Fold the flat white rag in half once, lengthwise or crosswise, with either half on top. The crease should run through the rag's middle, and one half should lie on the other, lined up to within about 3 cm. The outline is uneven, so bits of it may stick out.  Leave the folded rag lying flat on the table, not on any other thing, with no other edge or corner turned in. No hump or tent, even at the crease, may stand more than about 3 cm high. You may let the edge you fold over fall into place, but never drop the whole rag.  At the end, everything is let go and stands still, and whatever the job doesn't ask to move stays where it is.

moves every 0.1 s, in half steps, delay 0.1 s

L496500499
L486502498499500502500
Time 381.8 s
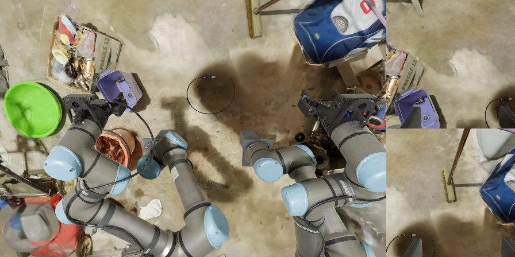C605 R589671239497587550600502503087 L421675235499589546600500501088

L470504496497502503500
L452506493495502505500
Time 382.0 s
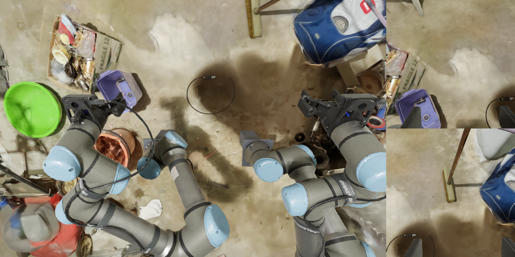C605 R589671239497587550600502503087 L419676235499589546600501501088

L436508490494502507500
L421510484493502509500
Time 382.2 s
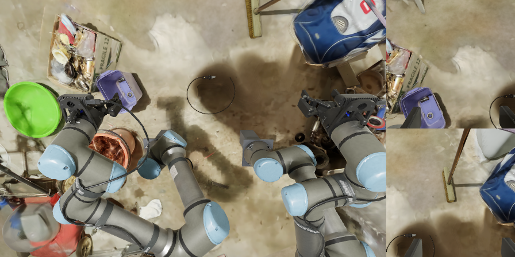C605 R589671239497587550600502503087 L415676234498590544600502500088

L408512478491504510500
L395512468489506509500
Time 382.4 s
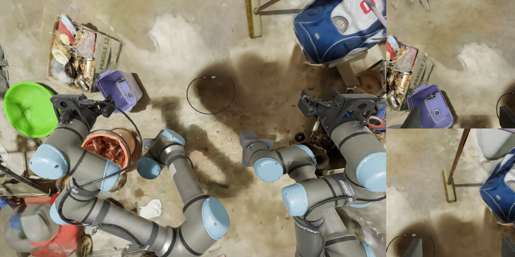C605 R589671239497587550600502503087 L408677233496591542600505499088

L387514460487506509500
L380516447487506509500
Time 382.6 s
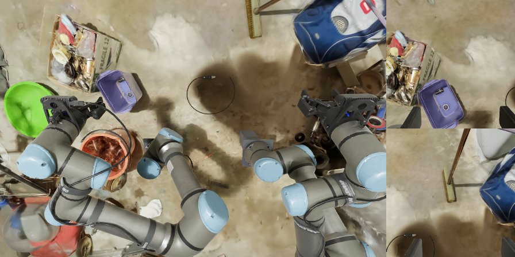C605 R589671239497587550600502503087 L398679230494592539600508497088

L374518437485506508500
L370518422486508506500
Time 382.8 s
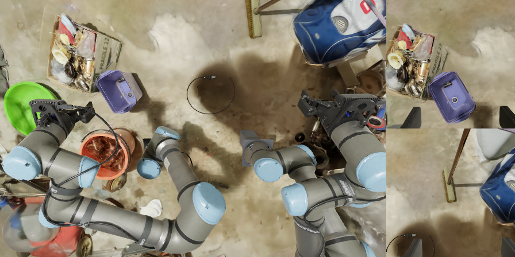C605 R589671239497587550600502503087 L387680225492593535599510495088

L370520409484510506500
L372522393484510504500
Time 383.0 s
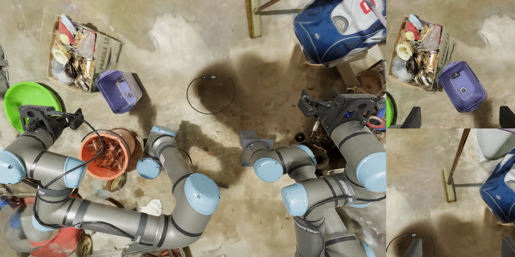C605 R589671239497587550600502503087 L375682218491595531599512491088

L376524382485510502500
L384524367485510500500
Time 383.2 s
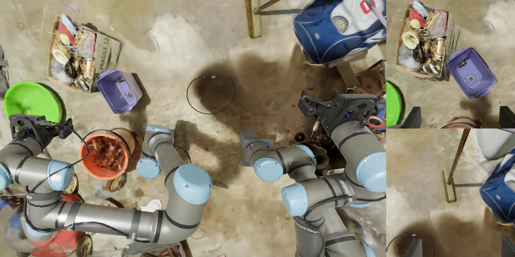C605 R589671239497587550600502503087 L361685205491596525598513487088

L391524355486512498500
L405524344488514497500
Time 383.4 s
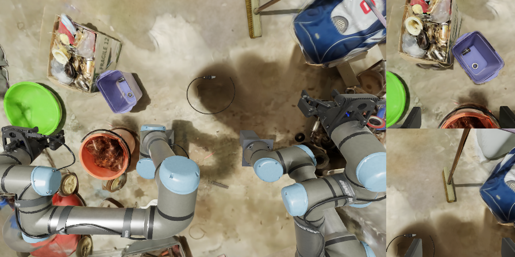C605 R589671239497587550600502503087 L353687196492597522598512484088

L416526335489514495500
L430526328491514495500
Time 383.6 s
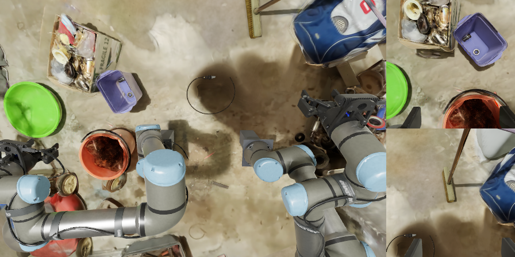C605 R589671239497587550600502503087 L345689181494598519597510479088

L444526324491514493500
L459524322496514493500
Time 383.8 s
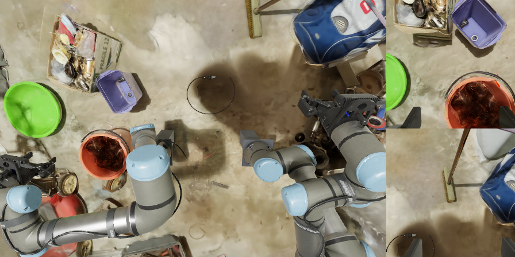C605 R589671239497587550600502503087 L339692166497599516596507474088

L475524323496514491500
L489524326500512494500
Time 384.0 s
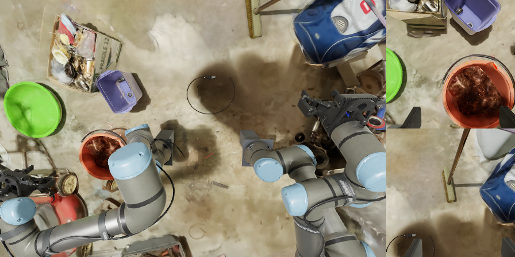C605 R589671239497587550600502503087 L335694149500599514595505470088

L502524330500512494500
L513524337502512494500
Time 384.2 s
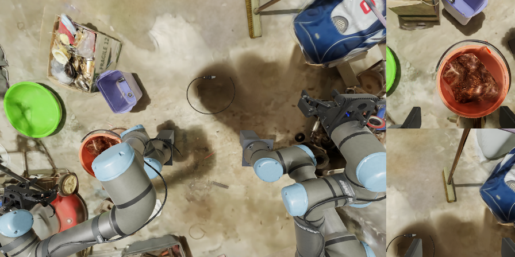C605 R589671239497587550600502503087 L334696134503599514594502466088

L525522347504514493500
L532520357506512493500
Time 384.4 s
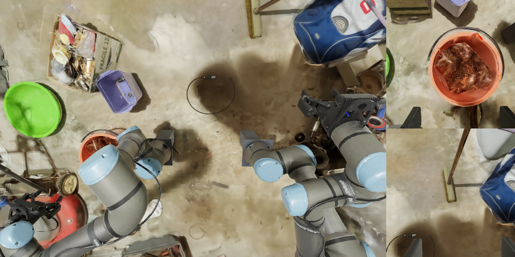C605 R589671239497587550600502503087 L336699119505599515593501462088

L537518369505510495500
L540518382505510497500
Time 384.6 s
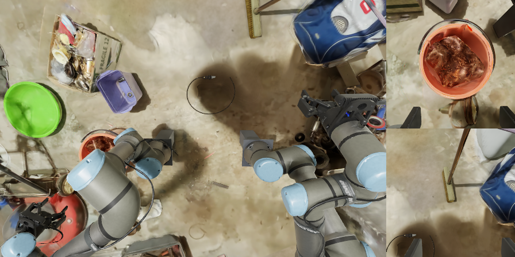C605 R589671239497587550600502503087 L339701106508598516591500459088

L541516397505508497500
L542514412505508497500
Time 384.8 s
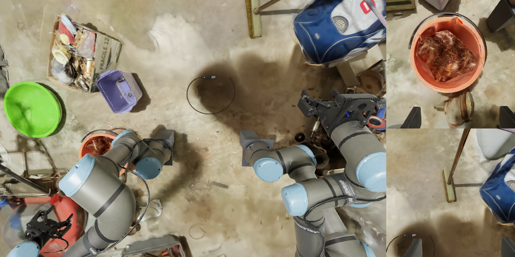C605 R589671239497587550600502503087 L344703094510598518589499455088

L537510427505506497500
L531508442504506499500
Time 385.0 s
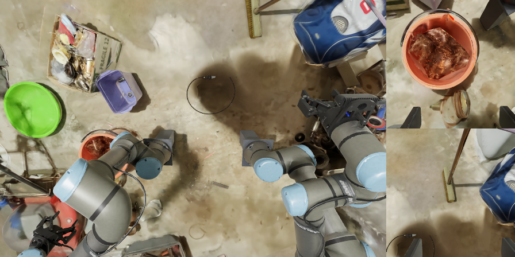C605 R589671239497587550600502503087 L347704087511597519588499453088

L523506457
L513504475
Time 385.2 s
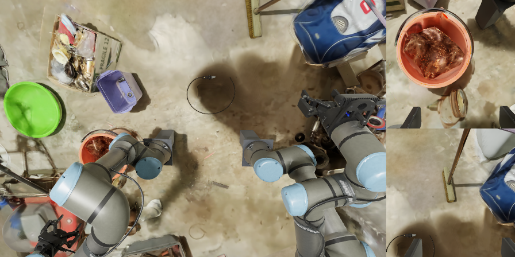C605 R589671239497587550600502503087 L349704083511597520588500452088

L505502489
hold
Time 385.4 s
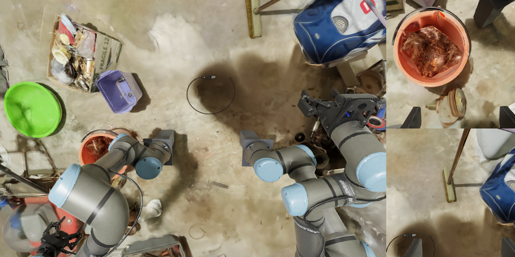C605 R589671239497587550600502503087 L350705081511597520588500452088

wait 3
L499506487502502501500
L494520457501504502500
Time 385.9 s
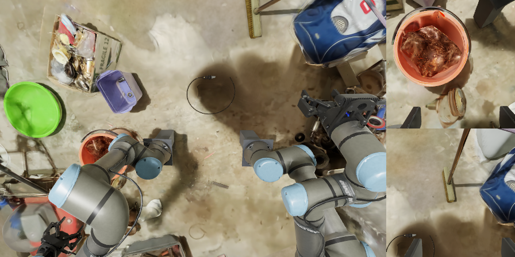C605 R589671239497587550600502503087 L350705081511597520588500452088

L488544411498508506500
L484570367495512509500
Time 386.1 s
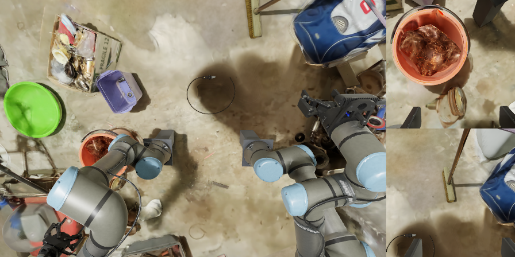C605 R589671239497587550600502503087 L350707076511597521587501450088

L491596327495516509500
L503622297495520511500
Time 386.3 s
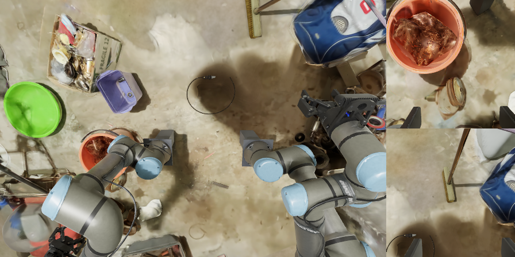C605 R589671239497587550600502503087 L348714064509598519585503447088

L522646275495522511500
L547668268492524512500
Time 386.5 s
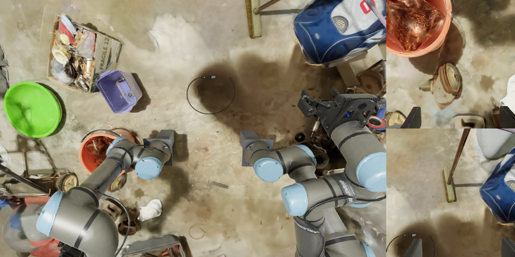C605 R589671239497587550600502503087 L350729040506598516580505440088

L572686267490526512500
L599702276489526509500
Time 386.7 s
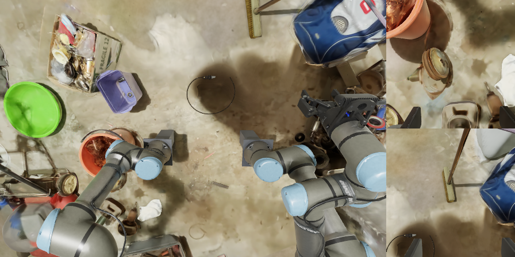C605 R589671239497587550600502503087 L355746018504599513575506434088

L568632361494516507500
L580634377495516505500
